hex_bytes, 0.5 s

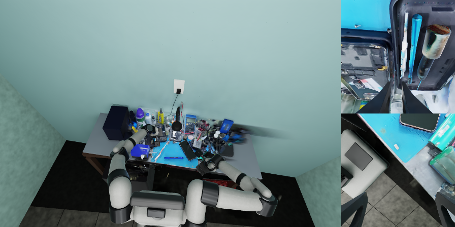R 250 1084 401, -17 97 20, 77 0 64, 84. L -93 1152 690, -5 94 33, -98 1 -18, 14. Camera 1203, 2 78 63, 100 -3 0

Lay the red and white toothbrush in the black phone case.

80080080080080080010CBAB69B5C59F886ADB2C8C
